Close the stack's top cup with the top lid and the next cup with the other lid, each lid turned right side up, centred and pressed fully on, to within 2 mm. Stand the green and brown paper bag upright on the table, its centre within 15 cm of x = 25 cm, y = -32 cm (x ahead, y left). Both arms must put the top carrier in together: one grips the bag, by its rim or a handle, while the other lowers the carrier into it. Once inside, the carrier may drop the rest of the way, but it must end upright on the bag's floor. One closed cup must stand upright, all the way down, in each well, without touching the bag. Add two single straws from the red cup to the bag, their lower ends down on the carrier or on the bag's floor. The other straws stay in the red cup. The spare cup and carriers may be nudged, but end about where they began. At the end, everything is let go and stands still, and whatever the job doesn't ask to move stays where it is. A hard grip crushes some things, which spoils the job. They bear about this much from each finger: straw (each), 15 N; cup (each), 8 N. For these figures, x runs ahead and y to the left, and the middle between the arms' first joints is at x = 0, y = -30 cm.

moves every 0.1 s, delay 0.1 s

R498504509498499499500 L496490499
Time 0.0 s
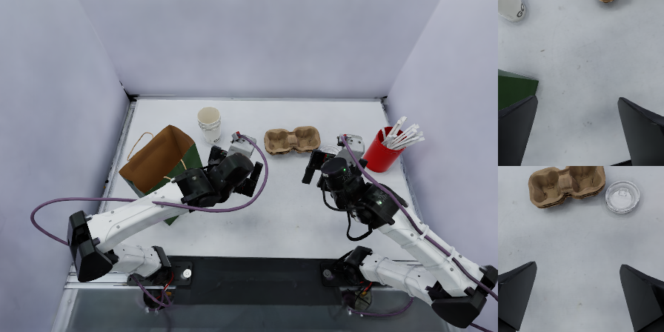C559 R553679357501549587598519489092 L489686357522561576593511465092

R496509517497498498500 L491479498500501499500
R491518537493495496492 L481455496500503499500
R485523554491492495492 L472429495501505496500
R479527567490489495490 L454416499502508495478
R474523574491486496500 L438422501502510495478
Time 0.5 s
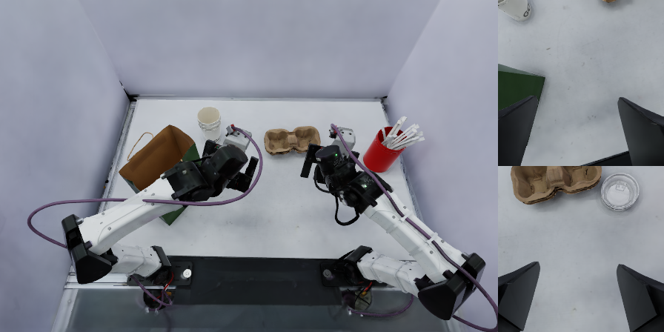C559 R553689366505560580599510486085 L485676357524562575593509464089

R470515578493484498493 L419446506499513498468
R471507580496484499500 L412465509498518500482
R472507579496485499495 L415482510497522501473
R475512575495486497500 L425489509499528499484
R481508560496488498500 L439494508500532497480
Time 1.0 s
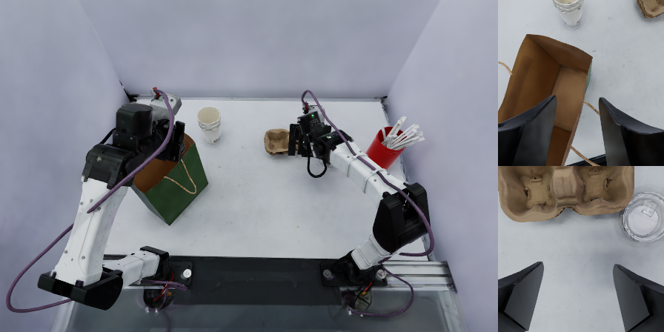C559 R545704394500575566600502498077 L445658365524562575595503468045

R486504545497490498500 L447497511503534495490
R494497522499493499500 L465495508505532495493
R497490510500495499500 L481495506506529495500
R499489504501496500500 L502489499507523496500
R499488504502497500500 L512483495509517498500
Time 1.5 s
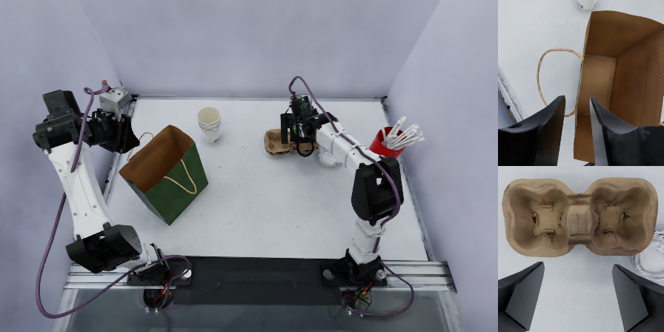C559 R541709407496579562600500506076 L418662371541564565586495450030

R499489505502498500500 L515483494508512498500
R500489505 L512485495507508498500
R500490505 L510486496506506498500
R500494504 L509486497506505498500
L507487497505503499500
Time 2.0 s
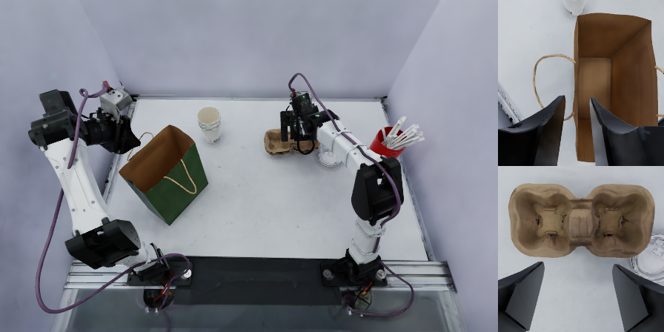C559 R541706408495578563600500508076 L420661371548561562581496441030

L505490498504502499500
L503494498
L501498499
hold
L498502501
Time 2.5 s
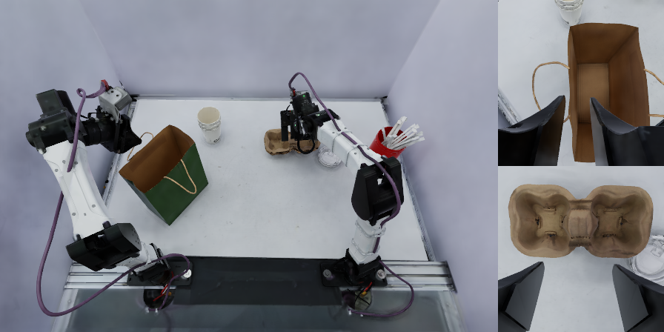C559 R541706408495578563600500508076 L422657370551558564579498439030

L498502501
L499502501
L499502501
L499502501
L499502501
L499502501
L499502501
R500510506 L498513503494500504500
R500520512 L496525506490501508500
R500537522501499500500 L495543511485501512500
R499550530 L495557513481502515500
R499554529 L498561514485501513500
R498554525 L499559516490499510500
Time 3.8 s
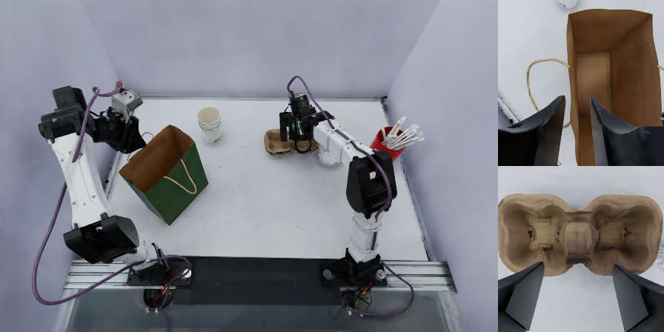C559 R541716414496579562600500507076 L422667373548569554577496437030

R498540516502498501500 L498544514496498507500
R497525511503498501500 L497527514500497505500
R498512506503498501500 L496510511503497504500
R499506503503498501500 L497505507502497504500
R500506500502499500492 L499504503501498503492
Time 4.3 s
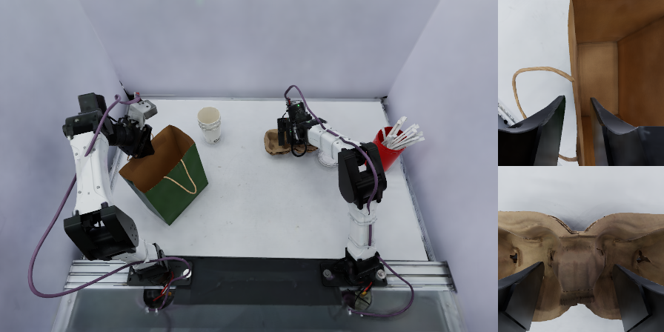C559 R540728420495578562600500508076 L423681377545574549577496436030

R501508498501499500492 L500504500500498502492
R502507497500499500484 L500504499499498502484
R502507497500499500484 L500505498499498502485
R502505497500499500484 L500503498499499502487
R501501499500500500484 L499502498499499501491
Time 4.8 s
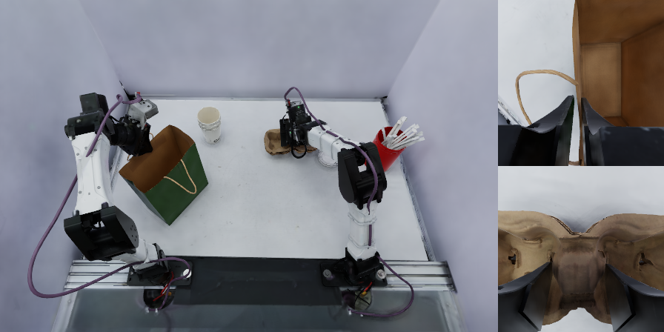C559 R541730419494578562600500509055 L423681377543575550577498437009

R500498501501500500484 L499500499500499501494
R499496501501500500484
R500497501501500500489
R500497501501500500492
R500497501501500500492
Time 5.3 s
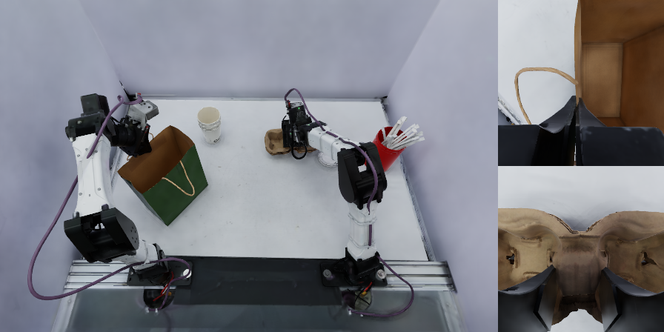C559 R541731419494578562600500510041 L423681377542575550578498438002

R500492500 L501496500
R500487500 L501492500
R500477500 L514486496500502500498
R500467500 L527481492500503500498
R500449501 L550481485500505499498
R499434501 L566481478500506499498
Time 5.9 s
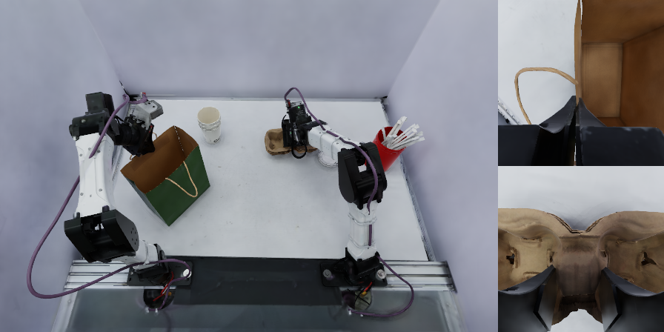C559 R541729419494579561600500510041 L427680376543576549576499435002

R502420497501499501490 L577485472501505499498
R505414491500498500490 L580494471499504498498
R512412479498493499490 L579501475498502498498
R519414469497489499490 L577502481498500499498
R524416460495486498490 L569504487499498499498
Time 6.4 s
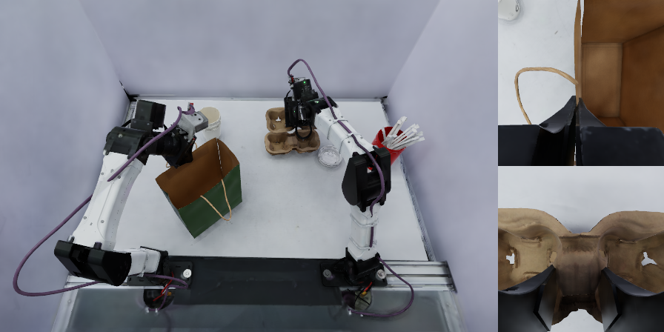C559 R541701422491575566599501513041 L460676363550576541564499423002

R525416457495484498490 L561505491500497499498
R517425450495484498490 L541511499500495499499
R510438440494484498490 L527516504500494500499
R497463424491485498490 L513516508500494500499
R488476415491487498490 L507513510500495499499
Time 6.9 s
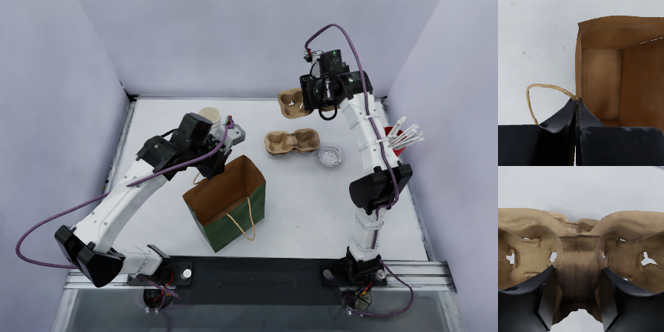C559 R548670412482573566596499527041 L480679356552576539561499421002

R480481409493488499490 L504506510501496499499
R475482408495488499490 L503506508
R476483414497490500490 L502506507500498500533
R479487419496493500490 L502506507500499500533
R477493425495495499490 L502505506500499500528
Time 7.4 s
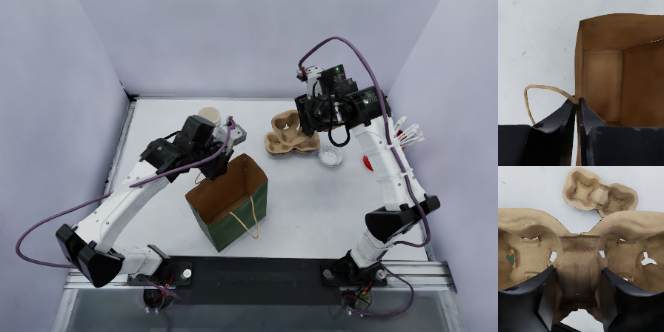C559 R539659380471575560590500544041 L481680357551576541564499423020

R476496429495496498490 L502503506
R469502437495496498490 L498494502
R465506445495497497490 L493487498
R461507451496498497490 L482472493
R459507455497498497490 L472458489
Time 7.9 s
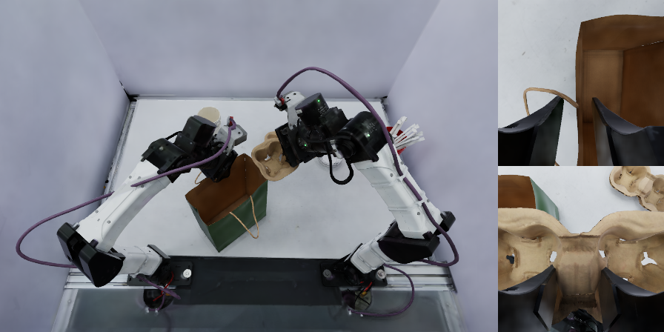C559 R524656354461575553581501558041 L481681357551576541564498423035

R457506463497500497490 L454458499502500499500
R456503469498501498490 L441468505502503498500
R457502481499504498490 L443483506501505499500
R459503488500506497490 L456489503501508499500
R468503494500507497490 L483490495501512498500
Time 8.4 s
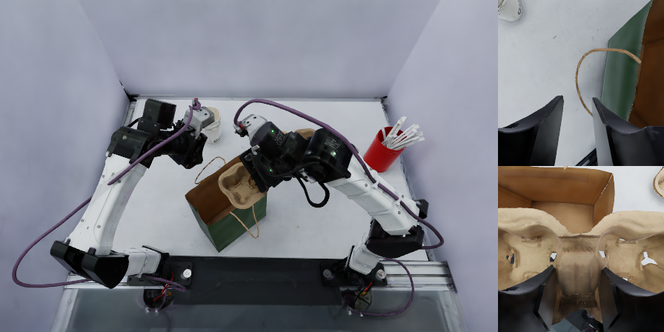C559 R503656339456576547575502566041 L460671363547575547572499431035

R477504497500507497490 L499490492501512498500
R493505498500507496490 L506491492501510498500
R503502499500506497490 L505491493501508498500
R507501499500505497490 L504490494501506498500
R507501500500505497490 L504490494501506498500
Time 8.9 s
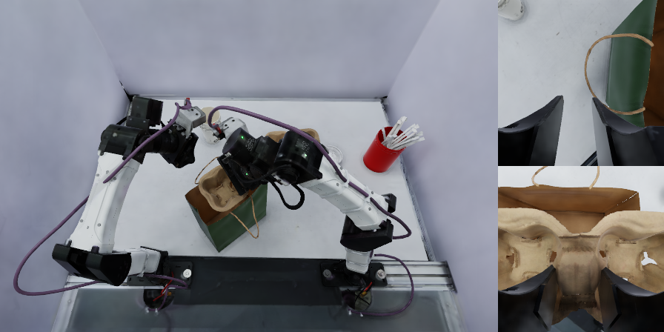C559 R494657338458577548576501564041 L457670363550575544568499426035

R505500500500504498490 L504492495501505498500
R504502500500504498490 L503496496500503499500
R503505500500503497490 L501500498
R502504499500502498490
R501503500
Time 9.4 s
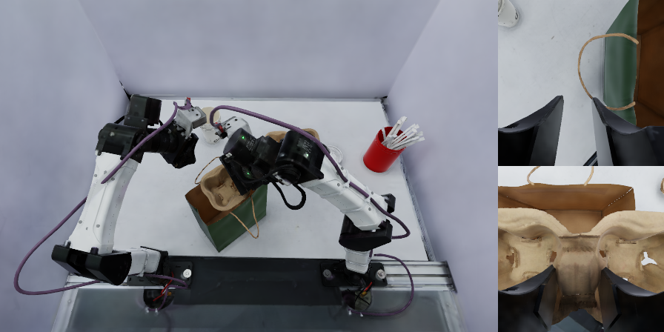C559 R495657338460577550578501562041 L458668361553574542564498423035

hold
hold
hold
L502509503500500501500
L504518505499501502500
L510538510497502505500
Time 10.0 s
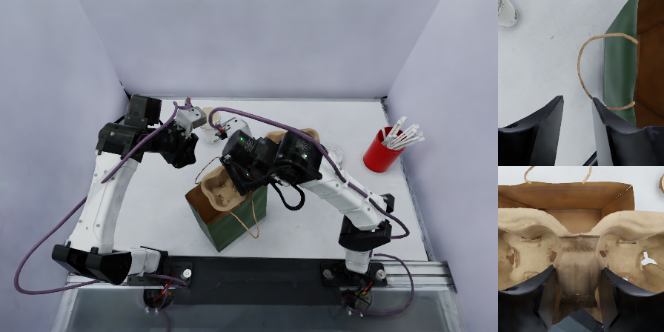C559 R495658338462578550579500561041 L458668361553574542563498423035

L513556513495503507500
R499498500 L516563516495503508500
R499497500 L514561520497502507500
R499497500 L513550522501500505500
R499497500 L512542521503498503500
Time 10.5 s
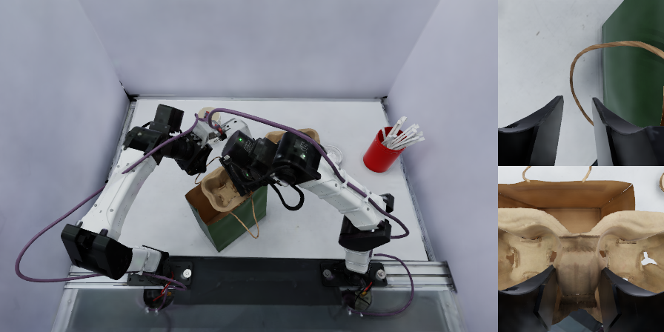C559 R495658338462578550579499561041 L464687364551580532558495419035

R499497500 L510530517504498502500
R499497500 L507521514503497501500
R499497500 L503513510502496501500
R499497500 L500511506501496501500
L499511502500497502492
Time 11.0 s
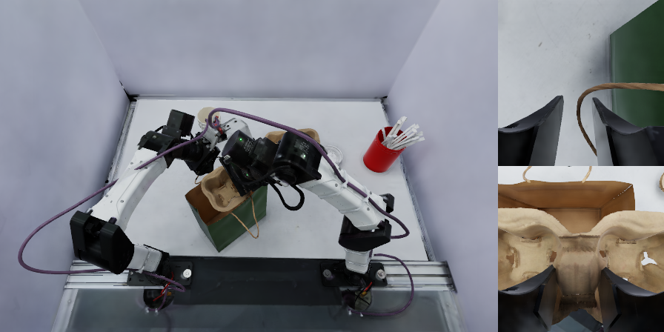C559 R495658338462578550579500561041 L467694369551579534557498418035

L498512500499497502492
L498512499498497502484
L498512498498497502484
L498510498498497502485
L499506499499498502489
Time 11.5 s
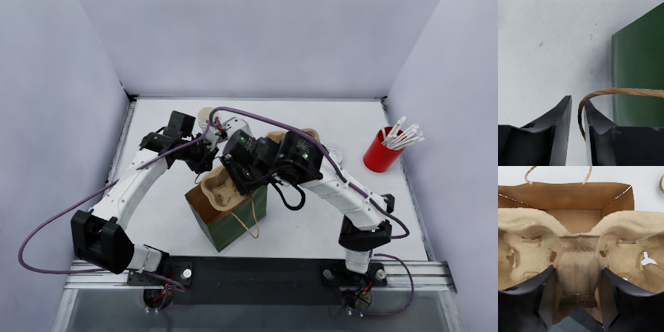C559 R495657338461577550579500561041 L467696369550580534559498419014

L499501501500499501491
L499500501501499500493
hold
hold
hold
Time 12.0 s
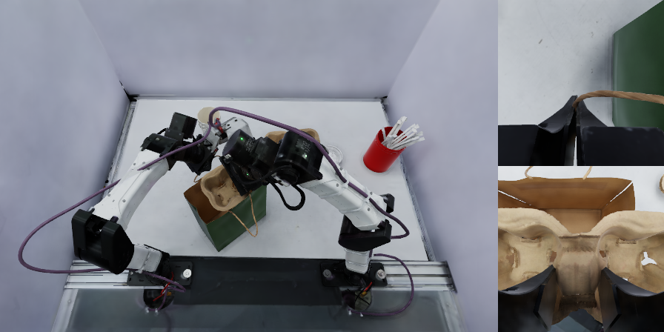C559 R495657338461577550579500561041 L467697369549580535560498420003

L501499502
L504499503500499500498
L508499507500497500498
L512499510500496500498
L512498511500496500498
L510496513501496500498
L507493511502496500498
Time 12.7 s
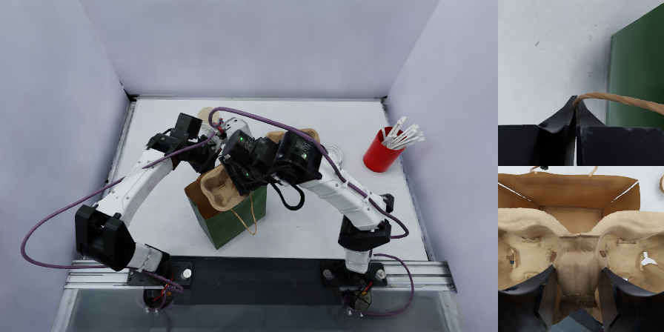C559 R495657338461577550579500561041 L470699370548581534562497422003

L505491510503497500498
L504491508503499500498
L503491508503499499498
L503490507503500499498
L503491507
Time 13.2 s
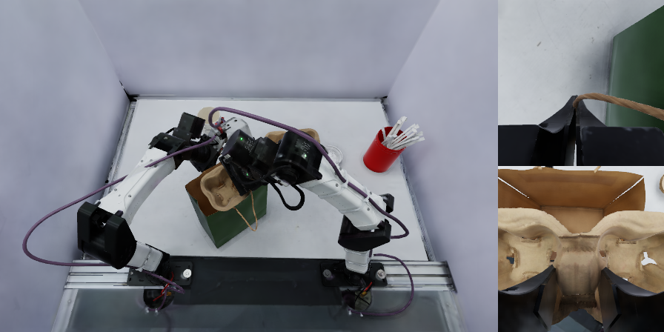C559 R495657338461577550579500561041 L470699371546581536564497423002

L503491506
L503492504
L502495501
L501498500
hold
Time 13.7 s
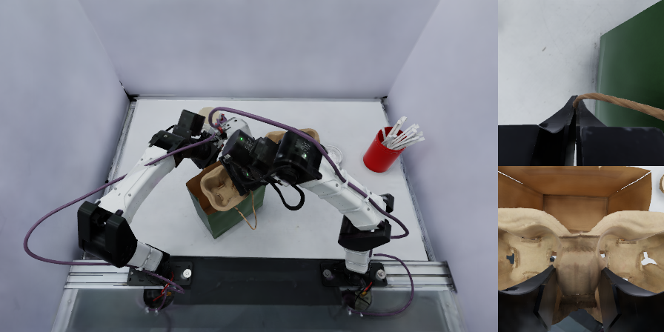C559 R495657338461577550579500561041 L471697373546580538564499424002

hold
R495500503501501501490 L499501501
R490500506502502502490 L497502503
R479499513503504505490 L493505507
R471499519505505507490 L490508511
R469497520505506508490 L489509512
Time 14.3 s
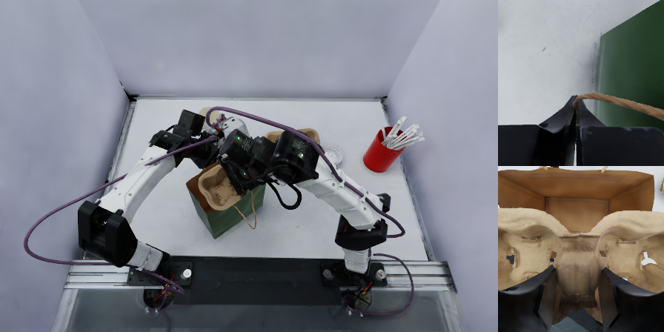C559 R492658339460577551579501561041 L471698373546580538565499424002

R473496520506507508490 L490508511
R483493515505506507490 L495505506
R492494511504505505490 L499503502500503499498
R497493508504504504490 L500502500500503499498
R497493508503504503490 L500502500500503499498
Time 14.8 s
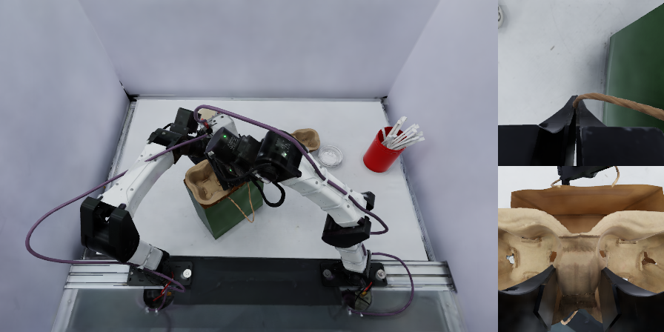C559 R485659343458574553581503559041 L468699376545580538566499425002

R498494507503504503490 L500502500
R499495507503504502490 L500502500
R502500504502503500490 L499503500
R501500503 L499503499
R501499502 L499502499
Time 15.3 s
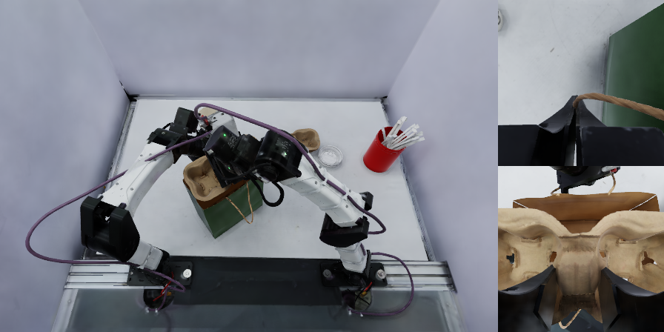C559 R484658344459572556582503557041 L468699377547580538564499424002

R502494500 L500503498
R502492499 L500503498
R503493498 L499503498
R502496499 L499503498
L499503498
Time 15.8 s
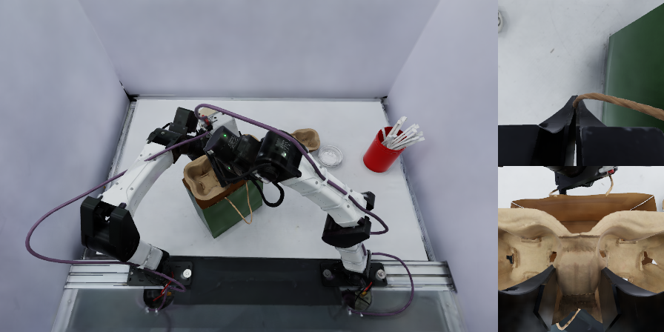C559 R484657345458570557583503556041 L468699377547580538564499423002

R499502500 L499503498
R499503500 L499503498
R499503500 L499502499
R499503500 L500501499
R499503500
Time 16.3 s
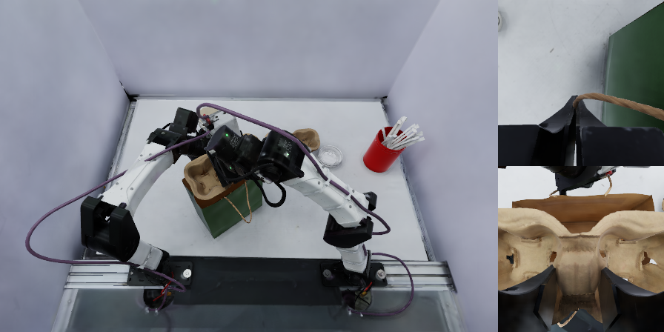C559 R485656345458570557583504556041 L468700376547580538564499423002

R499503500
R499503500
R499503500
R499502499
R496503502495499503490
R494503505491499506490
R489504509484498513490
R484504513478497519490
R481506511476496522490
R479500505476495526490
R481500495482494525490
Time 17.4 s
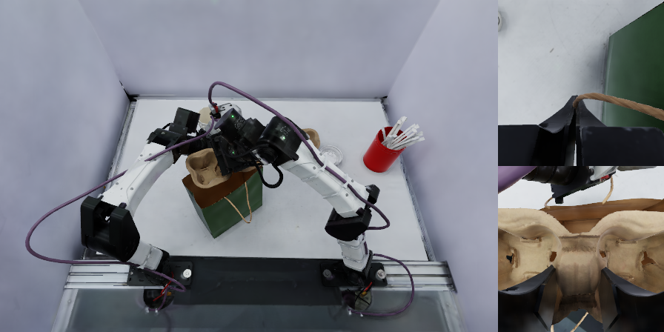C559 R483664352452576544583523551041 L468700376547580538564499423002

R483501490487494524490
R485509489493494519490
R486514492496495516490
R487528494496496510490
R488543495494496505490
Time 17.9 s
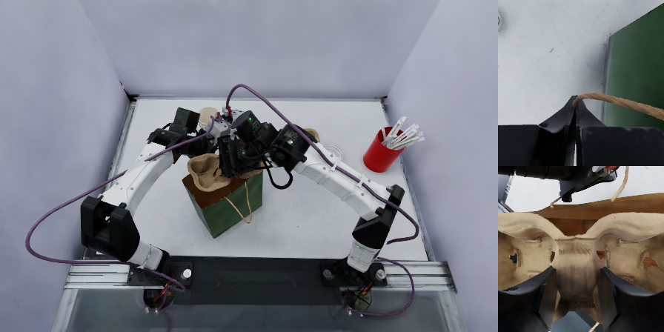C559 R482669351438570536576542550041 L468700376547580538564499423002

R489553496494496496490
R491563496495496488490
R494566495497496477490
R499552496504497473491
R503524495512496473492
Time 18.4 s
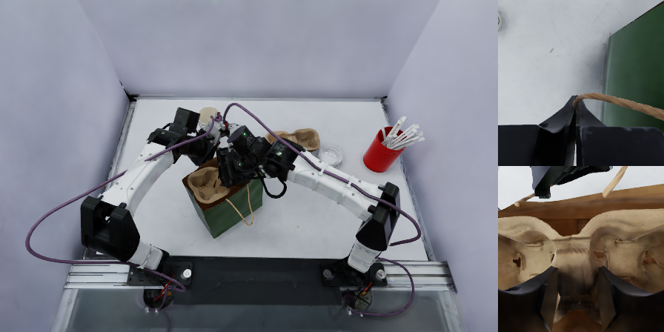C559 R480686351443575534578537550039 L468700376547580538564498423002

R507505499516497473492
R509499502516498476490
R513503503513499477490
R515507503508499482490
R514505502505499487490
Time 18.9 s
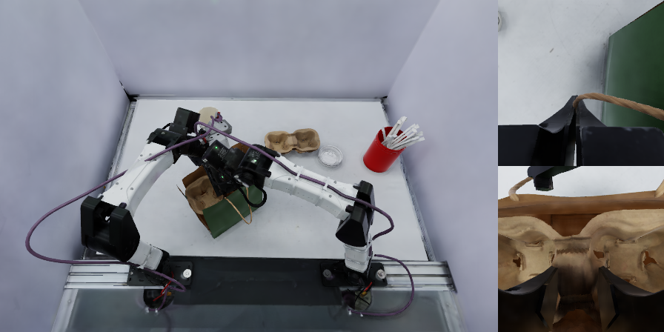C559 R478689350462581544583509555039 L468700376547580537564498423002

R510502501503499492490
R507499500502498495490
R504499499501498496490
R504499499501498496490
R503498499501498497490
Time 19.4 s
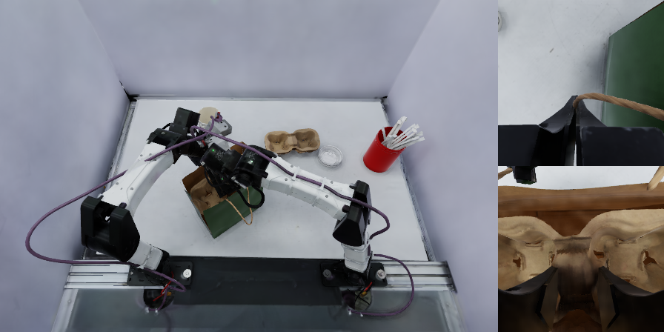C559 R481690351467582546583502555039 L468700376547580537564498423002

R501499499
hold
hold
hold
hold
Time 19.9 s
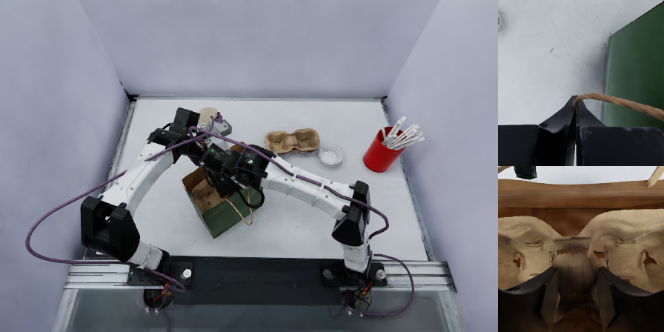C559 R482690350469583547582499557039 L468700376547580537564498423002

hold
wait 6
R499500500500500501524
R499500500500500501524
R499500500500500501520
hold
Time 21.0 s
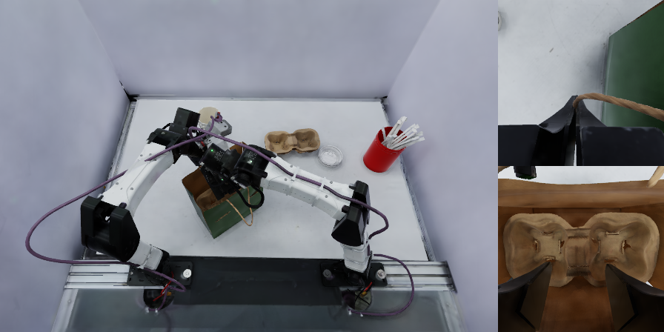C559 R482690350469583547582499557061 L468700376547580537564498423002

hold
hold
hold
R503489496501500501500 L499500500500500500533
R506479493502500502500 L499500500500500500533
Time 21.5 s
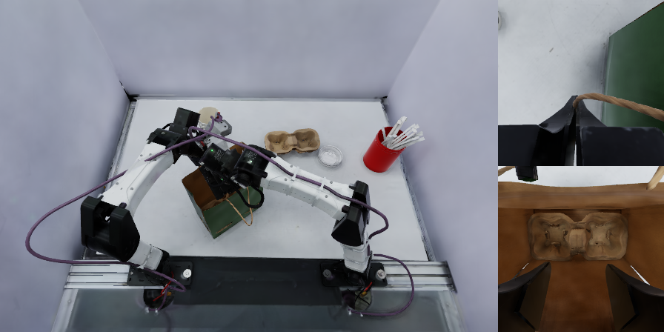C559 R481690350468582547582499557061 L468700376547580537564498423005

R514457486505500504514 L500500501500500500527
R522436482507501505514 L501499502
R539418481507502505527 L498492502
R553411481506503504518 L495485501
R579434491504507501512 L488472499
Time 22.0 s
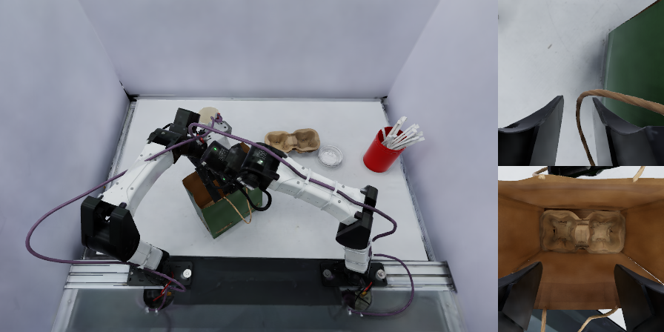C559 R483674345462578550581501559086 L467701375546581536564497423034

R598462498502511497500 L483457499503501499500
R615493508501515495500 L480442497505503497500
R621506519503518496500 L481436491506506496500
R611522529504517498500 L482434482505509495500
R595531536506514501500 L483432475505511494500
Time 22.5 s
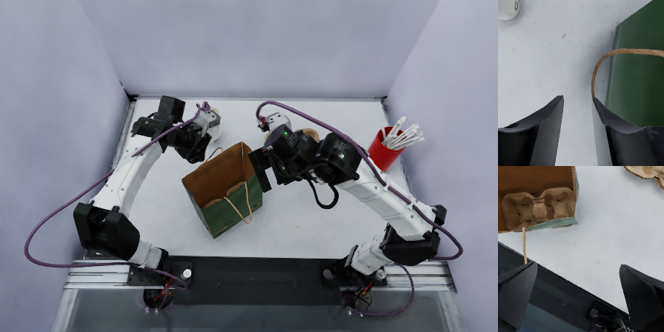C559 R522663346471576558590500544092 L459688376544581538566498425034

R577547548506510502500 L485432473504511494500
R563558556506507503500 L486435471504512493500
R555563563507504503500 L495451473503511494500
R552562568508502504500 L504470477501510494500
R552557571511501505500 L527483473501508492496
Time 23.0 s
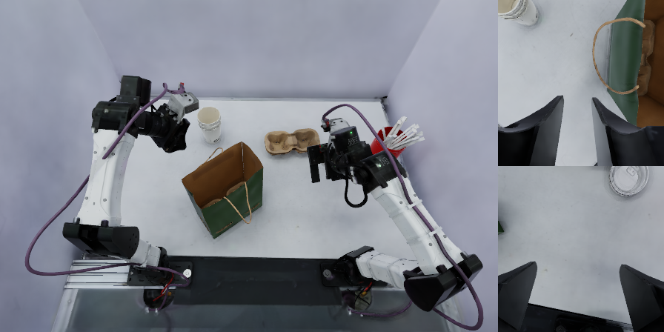C559 R559687362490576564598498519092 L451665370550576541562501421034

R554555573513501505500 L545483470504506489500
R544558569513500504500 L552479470508505487500
R535562565512498503500 L549476473510502486500
R514556554509496501500 L529478489509498489500
R500549545505494501500 L516485502506497492500
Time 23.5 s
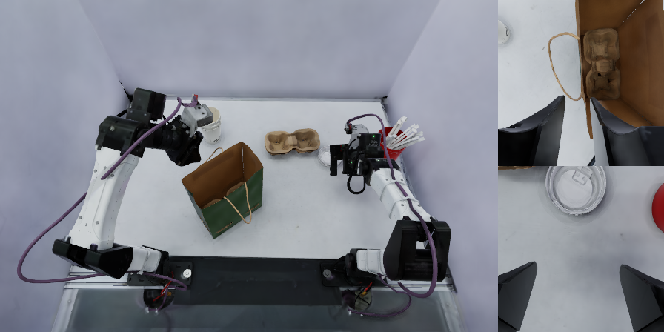C559 R582717382495576565600501507092 L465662358560571537554498416031

R492535537502495500500 L507491508504497495500
R490528530500496500500 L504494508503498497500
R490517524500496500500 L504495506503498497500
R492505524501497500500 L503494506503499498500
R496494521504499500500 L503495505503499498500
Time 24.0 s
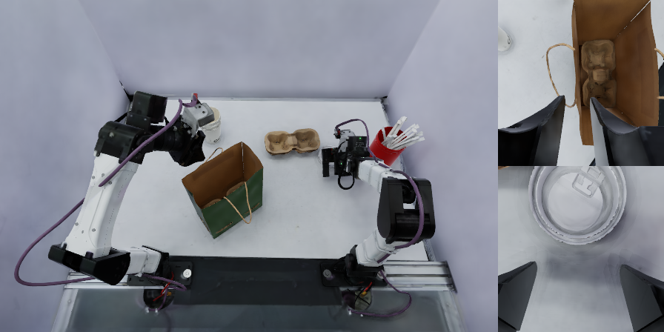C559 R580734390493579560599501510092 L467660358562568540557498418031

R498491517504499500500 L502496502
R499493511504499500500 L502497501
R500495508 L501498499
R500495508 L500499498
R500495508 L500499498
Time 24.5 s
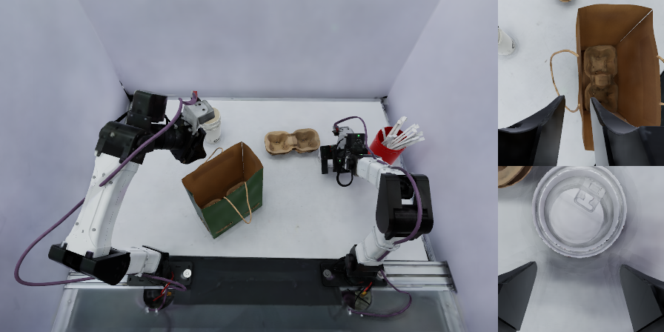C559 R580734393492578562599501511092 L467659360562566542557498418031

R499496507 L500499498
R500496505 L500499498
R500498503
hold
hold
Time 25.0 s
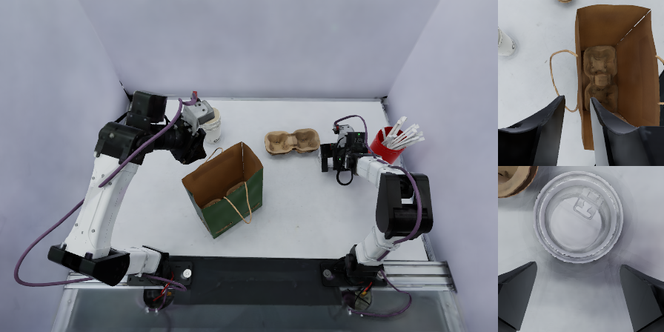C559 R580733395492577563599500511092 L468659360563565543557499418031

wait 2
L502511502497501503500
L505522504495501506500
L510540508493501509500
L513554513491500512500
L514555517494499509500
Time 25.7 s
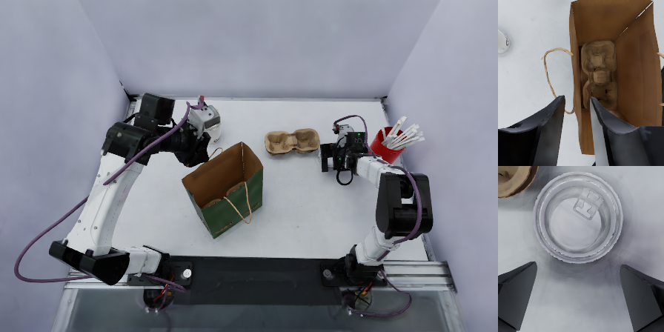C559 R580733395492577563599500512092 L470665359560571538555498417031

L514548520498498505500
L510531518501498502500
L509516517503498500500
L507504514504498499500
L505502510503499499500
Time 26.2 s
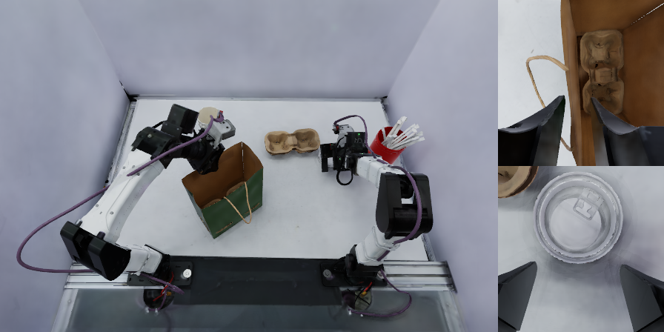C559 R580733395492577563599500512092 L473681362554577534555498417031

L503504507501499499492
L502503505500499500492
L501503504500499500484
L501503503499499500485
L501503503499500500487
